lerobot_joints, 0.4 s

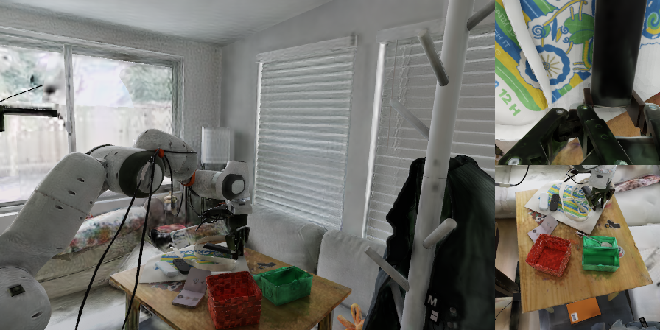R joints 12 35 4 -81 -6 115 87, 695 175 23, 0 -5 -100, 93 37 -2, 38. Camera -9 -703 519, 63 76 -14, 77 -63 4
{"j1.pos": 11.8, "j2.pos": 35.0, "j3.pos": 4.3, "j4.pos": -80.9, "j5.pos": -6.3, "j6.pos": 115.1, "j7.pos": 86.9, "grip.pos": 43}

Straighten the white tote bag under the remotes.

{"j1.pos": 12.7, "j2.pos": 36.4, "j3.pos": 3.7, "j4.pos": -79.4, "j5.pos": -6.9, "j6.pos": 115.6, "j7.pos": 89.4, "grip.pos": 66}
